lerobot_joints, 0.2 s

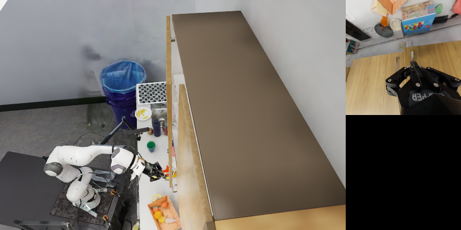R joints -3 -23 8 -122 -4 154 9, 615 53 589, 82 -1 -58, 1 100 1, 9. Camera 791 -570 1994, -12 62 -78, 98 19 0
{"j1.pos": -3.4, "j2.pos": -23.4, "j3.pos": 7.6, "j4.pos": -122.3, "j5.pos": -3.8, "j6.pos": 154.2, "j7.pos": 9.2, "grip.pos": 10}

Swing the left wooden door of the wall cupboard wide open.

{"j1.pos": -5.3, "j2.pos": -35.1, "j3.pos": 9.9, "j4.pos": -131.3, "j5.pos": -5.4, "j6.pos": 151.4, "j7.pos": 13.8, "grip.pos": 1}
